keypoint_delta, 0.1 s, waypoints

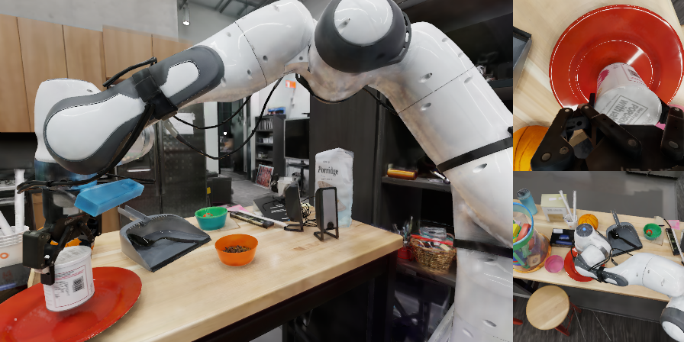R -357 250 444, -14 99 2, -12 0 -99, 79. Camera 344, 0 15 99, 100 1 0

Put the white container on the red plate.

R499500501496501460506501540
